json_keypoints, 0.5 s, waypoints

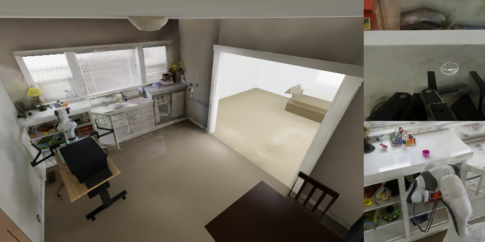R 714 -109 30, 53 -9 -84, 17 98 0, 36. Camera -2837 270 1842, 61 -60 -51, -70 -71 0
{"arm": {"points": [649.6, -97.8, 130.9, 708.6, -136.6, 29.9, 718.4, -81.3, 30.0]}}

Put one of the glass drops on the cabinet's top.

{"arm": {"points": [658.9, -98.4, 114.2, 718.3, -137.0, 13.5, 727.9, -82.5, 13.5]}}
